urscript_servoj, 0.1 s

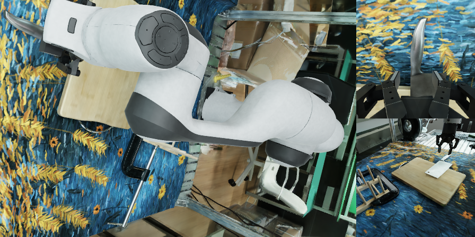R joints -6 60 -5 -58 4 106 -51, 720 -120 69, -20 1 -98, -7 -100 0, 54. Camera 1067 -76 634, -81 11 -58, -59 -20 78
servoj([-0.1097, 1.0543, -0.0869, -1.0041, 0.0625, 1.8543, -0.8956])
rq_move(92)

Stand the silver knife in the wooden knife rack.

servoj([-0.1165, 1.0747, -0.0811, -0.9737, 0.0587, 1.8391, -0.9026])
rq_move(90)
